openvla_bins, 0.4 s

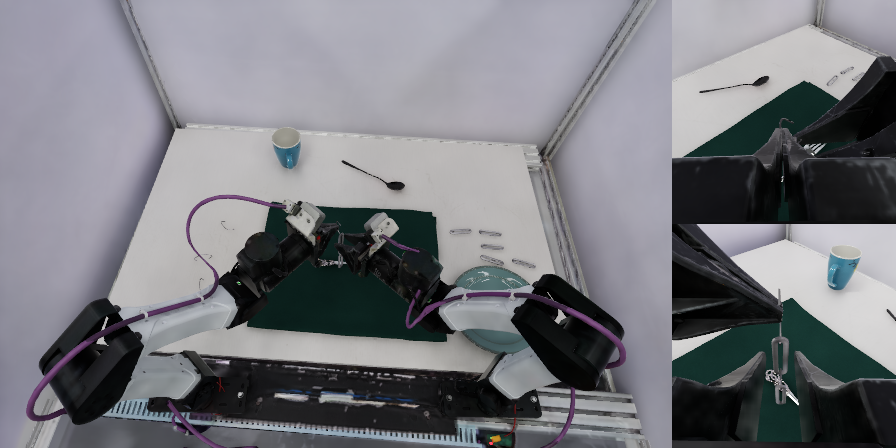R 18 37 876, -72 -58 38, 69 -60 40, 28. L -7 7 844, 69 -59 42, 72 59 -37, 1. Camera 930, 1 -55 -84

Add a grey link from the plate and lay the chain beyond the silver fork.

134 132 125 127 130 126 81 128 128 128 128 128 128 0
